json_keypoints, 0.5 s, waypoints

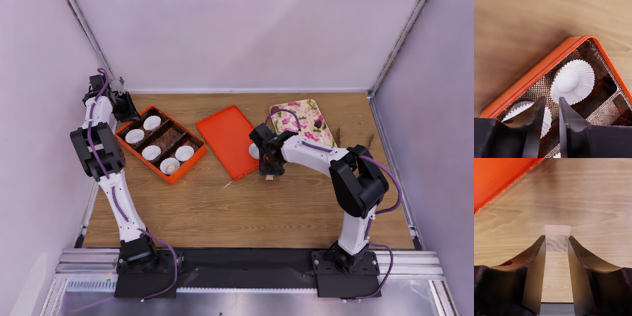R 296 -83 62, 34 0 -94, 1 -100 0, 25. L 543 440 85, 60 -15 -79, 17 -94 31, 17. Camera -192 11 952, 53 2 -85, 1 -100 -2
{"right": {"points": [254.5, -83.3, 174.7, 295.5, -60.0, 62.0, 295.9, -105.5, 62.0]}, "left": {"points": [471.5, 458.5, 180.1, 546.3, 422.8, 91.2, 539.9, 457.6, 79.7]}}

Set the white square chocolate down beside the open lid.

{"right": {"points": [254.5, -83.7, 174.7, 295.5, -65.2, 62.1, 295.9, -100.4, 61.9]}, "left": {"points": [472.5, 458.6, 185.3, 547.9, 418.2, 99.1, 543.8, 453.4, 87.1]}}
